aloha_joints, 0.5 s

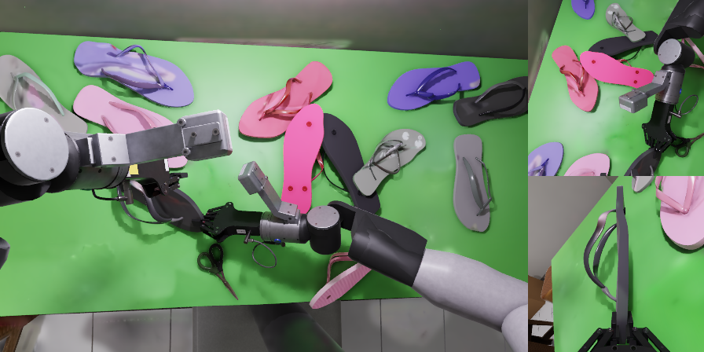R joints 27 13 -82 -67 69 10 16, 267 215 39, 5 90 -42, 65 -35 -68, 6. L joints -56 81 64 -111 -29 30 -65, 359 244 270, 8 -45 -89, -99 -17 0, 29. Camera 302 203 848, 7 -15 -99, -1 -99 15
[-0.981, 1.411, 1.118, -1.932, -0.507, 0.531, -1.137, 0.41, 0.465, 0.225, -1.432, -1.168, 1.206, 0.173, 0.271, 0.08]

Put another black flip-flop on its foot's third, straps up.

[-0.981, 1.411, 1.118, -1.932, -0.507, 0.531, -1.137, 0.43, 0.454, 0.218, -1.435, -1.150, 1.200, 0.154, 0.282, 0.43]
